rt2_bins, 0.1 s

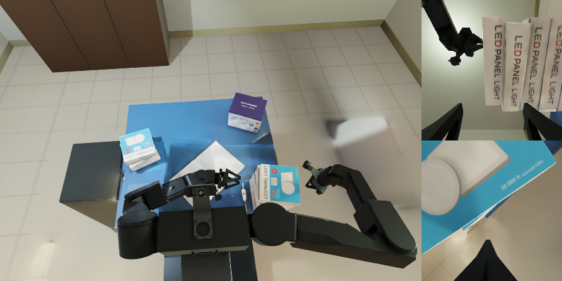R 202 -475 269, 8 35 -93, 70 -69 -20, 0. L 263 -165 242, -16 -99 1, 0 -1 -100, 63. Camera -139 -20 1330, 50 -3 -87, -7 -100 -1

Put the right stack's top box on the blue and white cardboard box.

0 128 132 124 128 129 128 255 128 124 128 128 128 128 91
